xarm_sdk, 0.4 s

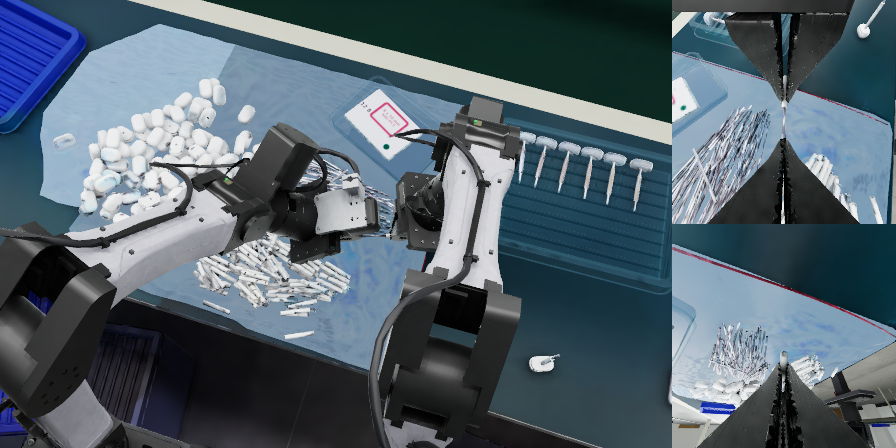R 386 -108 70, -13 34 -93, -94 -34 1, 6. L 364 -48 71, 24 -65 -72, -94 -34 -1, 2. Camera 75 -115 890, 34 11 -93, 30 -95 0
right.set_servo_cartesian([385.9, -108.2, 70.4, 179.7, 21.2, -70.5])
right.set_gripper_position(53)
left.set_servo_cartesian([364.5, -47.7, 71.5, -179.1, -43.7, -70.8])
left.set_gripper_position(18)

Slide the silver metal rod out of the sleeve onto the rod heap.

right.set_servo_cartesian([390.2, -117.8, 62.4, 178.9, 21.1, -70.0])
right.set_gripper_position(45)
left.set_servo_cartesian([352.7, -24.4, 67.4, -180.7, -42.9, -69.3])
left.set_gripper_position(0)
